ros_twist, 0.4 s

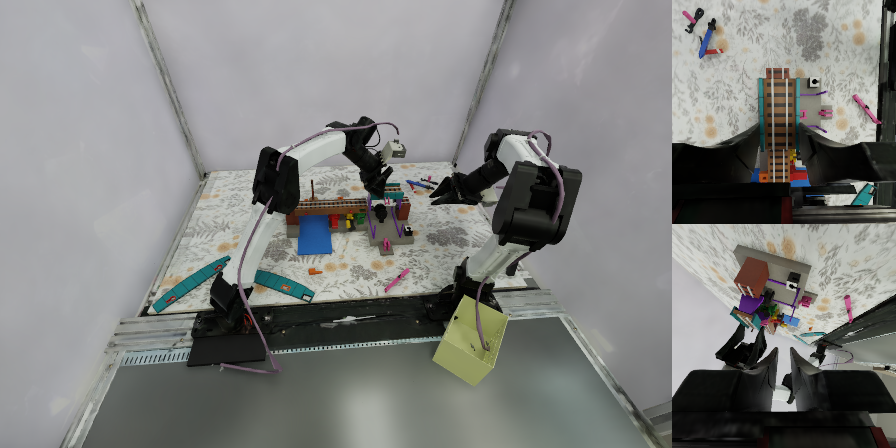R 240 -270 198, 31 46 -83, -94 -1 -35, 18. L 361 -136 157, 0 -72 -70, -100 1 0, 58. Camera -381 67 707, 73 -6 -69, -8 -100 0

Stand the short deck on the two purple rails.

right_twist: {linear: {x: 0.000, y: 0.000, z: 0.000}, angular: {x: 0.00, y: 0.00, z: 0.00}}
right_gripper: {position: 0.019}
left_twist: {linear: {x: 0.000, y: 0.001, z: -0.008}, angular: {x: 0.00, y: 0.00, z: 0.00}}
left_gripper: {position: 0.017}
